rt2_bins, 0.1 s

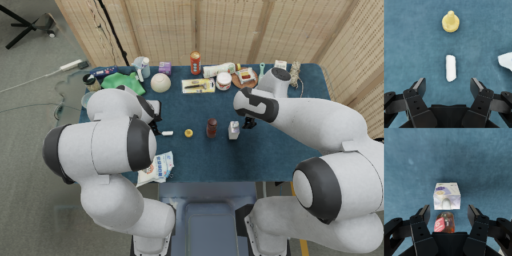R 418 -166 165, -3 19 -98, -100 -2 2, 58. L 427 236 88, 2 -33 -94, -100 0 -2, 69. Camera -45 53 1088, 42 2 -91, 0 -100 -2

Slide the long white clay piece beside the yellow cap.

0 126 123 134 128 128 127 0 127 132 136 128 128 128 1
